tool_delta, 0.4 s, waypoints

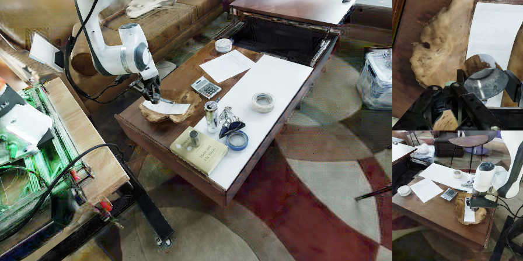R -273 643 715, 0 100 0, 28 0 96, 53. Camera 746, -9 79 61, 99 12 0

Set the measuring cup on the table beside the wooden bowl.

R563509495500499439460
